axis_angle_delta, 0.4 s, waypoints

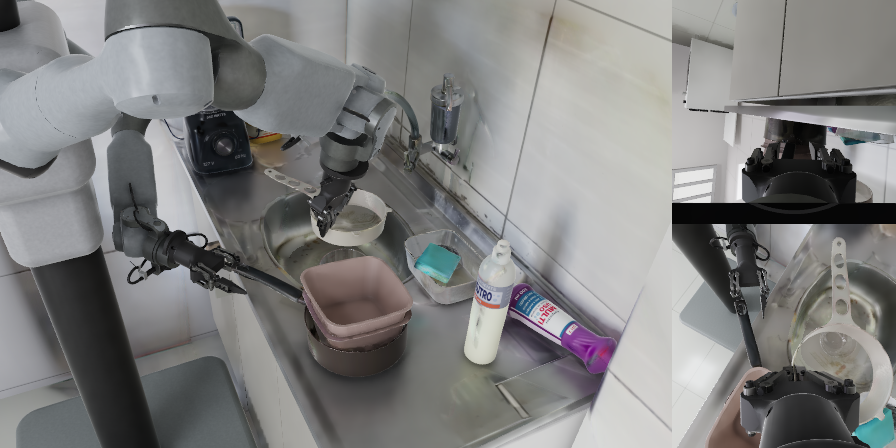R 432 -219 182, -6 28 -96, 86 50 9, 5. L 301 -148 46, 60 -79 -10, 79 61 -9, 47. Camera 112 -1018 838, 32 74 -59, 92 -40 0

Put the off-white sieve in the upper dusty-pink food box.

right position: -3.4 -13.3 -0.3; rotation: 0.31 0.04 0.95 13.5; gripper: 0.0
left position: 0.0 0.0 0.0; gripper: 4.8
